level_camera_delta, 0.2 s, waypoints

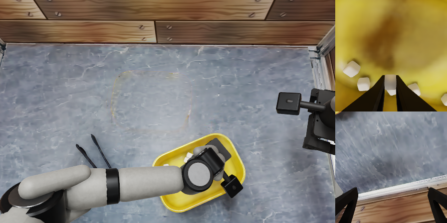R 315 570 157, 0 100 -1, 31 1 95, 89. L 84 744 108, -5 100 8, -79 1 -62, 14. Camera 777, -3 94 33, 100 3 0

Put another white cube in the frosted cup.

R500500500500500500499 L497460499500499501494
